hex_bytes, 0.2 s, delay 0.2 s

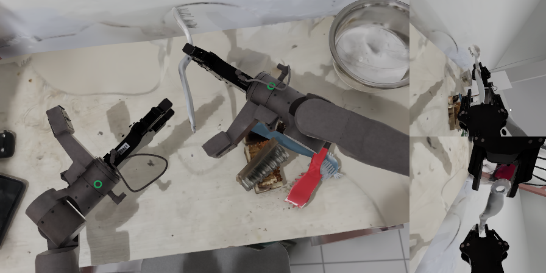R -44 663 378, -79 13 60, -26 -96 -13, 17. L -90 674 267, 69 -7 72, 5 -99 -15, 53. Camera 850, -3 95 31, 100 3 0

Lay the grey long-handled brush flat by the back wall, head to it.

7E780C82F7B27B0840FFF80C80B7FE7F380B7F63FD
